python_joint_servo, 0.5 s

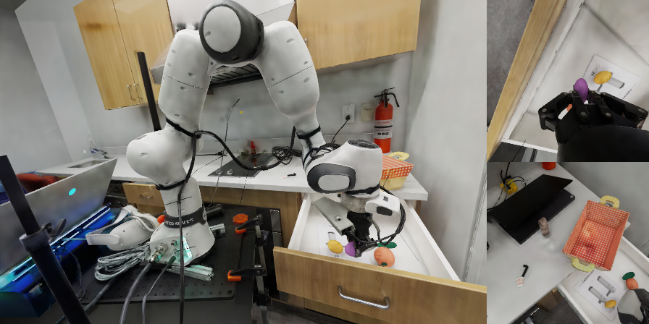R joints -15 30 10 -133 2 163 -19, 508 -13 108, 1 10 -99, -20 97 10, 21. Camera 268 -541 573, -11 96 -27, 99 8 -13
arm.servo_j([-0.255, 0.525, 0.181, -2.326, 0.034, 2.851, -0.339])
arm.gripper.move(0.021)

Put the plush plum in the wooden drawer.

arm.servo_j([-0.242, 0.629, 0.163, -2.277, 0.010, 2.932, -0.360])
arm.gripper.move(0.000)
